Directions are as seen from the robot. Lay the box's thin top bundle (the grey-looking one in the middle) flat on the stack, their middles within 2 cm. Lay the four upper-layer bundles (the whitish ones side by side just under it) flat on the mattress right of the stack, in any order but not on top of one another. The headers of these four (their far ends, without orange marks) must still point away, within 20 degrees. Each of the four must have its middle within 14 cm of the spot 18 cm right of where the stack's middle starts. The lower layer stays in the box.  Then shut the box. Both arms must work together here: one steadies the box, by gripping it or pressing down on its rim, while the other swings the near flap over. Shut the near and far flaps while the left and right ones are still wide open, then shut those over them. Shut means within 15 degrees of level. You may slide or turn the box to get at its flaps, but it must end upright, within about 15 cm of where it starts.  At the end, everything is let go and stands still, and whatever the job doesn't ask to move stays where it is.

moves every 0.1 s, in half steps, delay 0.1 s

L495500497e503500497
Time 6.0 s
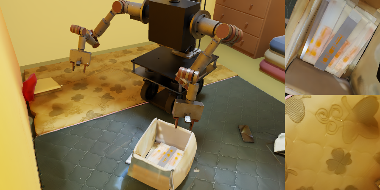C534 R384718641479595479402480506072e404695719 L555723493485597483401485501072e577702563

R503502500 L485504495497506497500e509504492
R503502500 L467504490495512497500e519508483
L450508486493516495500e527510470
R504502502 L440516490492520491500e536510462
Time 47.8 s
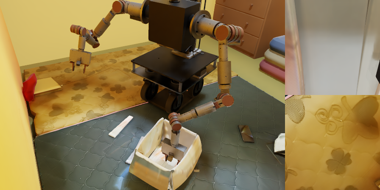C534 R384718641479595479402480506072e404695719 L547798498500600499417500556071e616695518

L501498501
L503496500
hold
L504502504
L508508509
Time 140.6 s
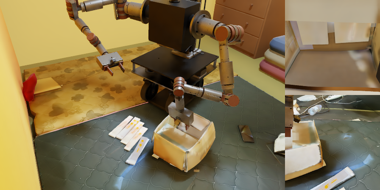C534 R464684577553532421417500444073e379627687 L561750528517597519426500567072e624696520

L507528505
L507528507501502499500
L505522506
L504522504
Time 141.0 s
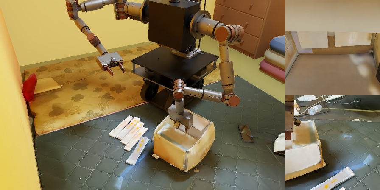C534 R464684577553532421417500444073e379627687 L561754528517597519426500567072e625697521

L504526504
L505528506
L507528505
L505522506
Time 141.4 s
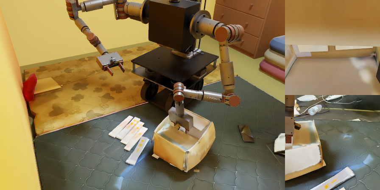C534 R464684577553532421417500444073e379627687 L562761529517597519426500567072e626698523

L495510494
L485504484
L491502487
L490500482500500503500
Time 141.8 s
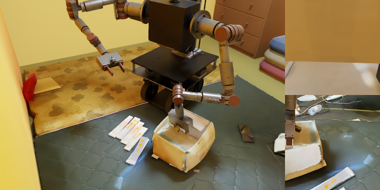C534 R464684577553532421417500444073e379627687 L562763529518596519426500568072e625698523

L487500477498500504500
L487500474
L487500474497498500500
L486498472496498501500
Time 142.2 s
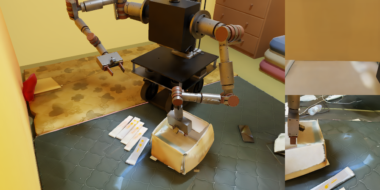C534 R464684577553532421417500444073e379627687 L560763524516597519426499568072e624697521

L487498474
L487500474497498503500
L490500477
L490500477
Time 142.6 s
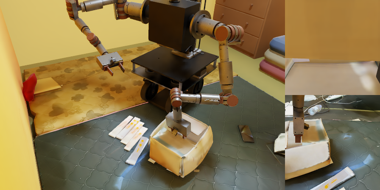C534 R464684577553532421417500444073e379627687 L557763519515597517425500567072e622696520

L487500474499498501500
L486500472497498503500
L487500474497498503500
L487498474497496503500
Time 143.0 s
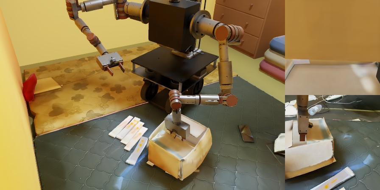C534 R464684577553532421417500444073e379627687 L554763513513598516425500566072e620695518

L487498474
L487500474497498503500
L490500477
L490500480499498501500
